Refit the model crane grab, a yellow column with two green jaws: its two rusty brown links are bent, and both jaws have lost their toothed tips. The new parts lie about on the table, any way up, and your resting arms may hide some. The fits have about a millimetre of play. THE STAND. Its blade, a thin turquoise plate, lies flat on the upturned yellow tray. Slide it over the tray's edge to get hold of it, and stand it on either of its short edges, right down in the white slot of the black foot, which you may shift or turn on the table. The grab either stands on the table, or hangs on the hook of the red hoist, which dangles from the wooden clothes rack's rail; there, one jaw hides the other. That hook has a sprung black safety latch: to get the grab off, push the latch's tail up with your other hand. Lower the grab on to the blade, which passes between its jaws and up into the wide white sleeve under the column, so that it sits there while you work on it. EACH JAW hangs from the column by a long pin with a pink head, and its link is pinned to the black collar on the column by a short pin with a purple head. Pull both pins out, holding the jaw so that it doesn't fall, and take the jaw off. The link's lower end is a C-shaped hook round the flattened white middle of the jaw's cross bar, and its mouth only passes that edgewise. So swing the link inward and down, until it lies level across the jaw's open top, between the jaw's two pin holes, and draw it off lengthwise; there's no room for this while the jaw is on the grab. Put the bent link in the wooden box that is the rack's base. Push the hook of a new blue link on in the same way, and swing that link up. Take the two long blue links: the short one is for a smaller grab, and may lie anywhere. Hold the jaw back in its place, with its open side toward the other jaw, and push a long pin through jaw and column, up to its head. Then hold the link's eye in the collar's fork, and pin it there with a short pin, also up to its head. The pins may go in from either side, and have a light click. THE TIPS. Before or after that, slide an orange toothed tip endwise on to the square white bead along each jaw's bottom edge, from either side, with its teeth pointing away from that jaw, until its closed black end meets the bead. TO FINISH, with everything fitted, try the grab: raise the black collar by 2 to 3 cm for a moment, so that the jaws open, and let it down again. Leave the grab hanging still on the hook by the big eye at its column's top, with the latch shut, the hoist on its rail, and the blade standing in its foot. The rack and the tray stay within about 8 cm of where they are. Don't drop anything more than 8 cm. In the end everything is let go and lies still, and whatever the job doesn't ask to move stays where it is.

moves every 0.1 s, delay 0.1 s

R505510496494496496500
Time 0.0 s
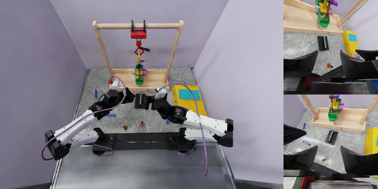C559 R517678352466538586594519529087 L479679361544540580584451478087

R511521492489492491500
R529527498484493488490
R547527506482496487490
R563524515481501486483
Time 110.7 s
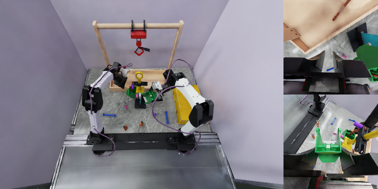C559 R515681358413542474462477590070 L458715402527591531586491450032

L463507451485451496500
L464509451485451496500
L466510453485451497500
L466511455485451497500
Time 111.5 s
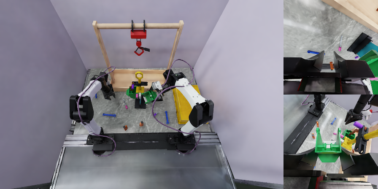C559 R515681358413542474462477590070 L439719376512597522590480539036

L469518457486450499505
L472519456486451500505
L474520455486452501500
L477521454486456502500
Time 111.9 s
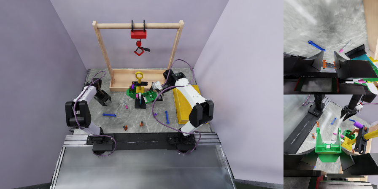C559 R515681358413542474462477590070 L430723365507599515562484577041

L480521454487460502500
L483519458488465502500
L486518462489470502500
L489514470491477502500
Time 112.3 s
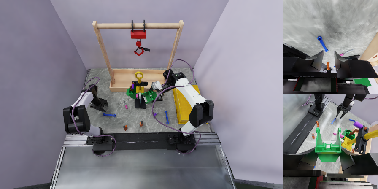C559 R515681358413542474462477590070 L426727355504600508530491595042

L491512476492483503500
L494510481493489503500
L495508483493493503500
L496508484493496502500
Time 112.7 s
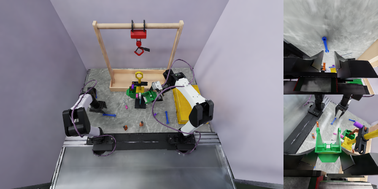C559 R515681358413542474462477590070 L424728352503600506515494599042

L496508484494497502500
L496508484494498502500
L496508484494498502500
L496506485494498502500
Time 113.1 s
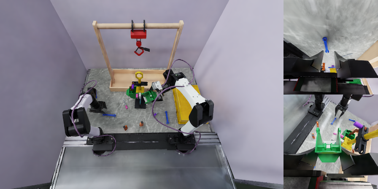C559 R515681358413542474462477590070 L424729351502600505513495599042

L497504490496499502500
L498501495
L500501498
hold
